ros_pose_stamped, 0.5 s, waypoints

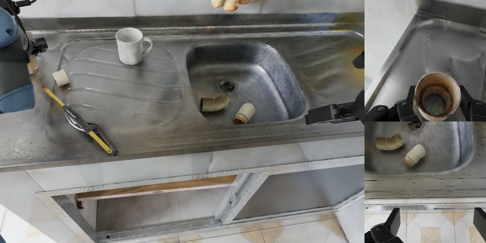R 371 -388 252, 48 2 -87, -1 -100 -3, 87. L 738 327 173, 66 24 -71, 34 -94 0, 53. Camera 90 1 663, 59 -15 -79, -15 -99 7
right_pose: {position: {x: 0.3708, y: -0.3877, z: 0.2522}, orientation: {x: -0.968, y: 0.007, z: -0.250, w: 0.013}}
right_gripper: {position: 0.0874}
left_pose: {position: {x: 0.7375, y: 0.3268, z: 0.1731}, orientation: {x: -0.910, y: -0.161, z: -0.376, w: 0.068}}
left_gripper: {position: 0.0530}

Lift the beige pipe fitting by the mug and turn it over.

left_pose: {position: {x: 0.7113, y: 0.3006, z: 0.2370}, orientation: {x: -0.915, y: -0.198, z: -0.351, w: 0.029}}
left_gripper: {position: 0.0129}
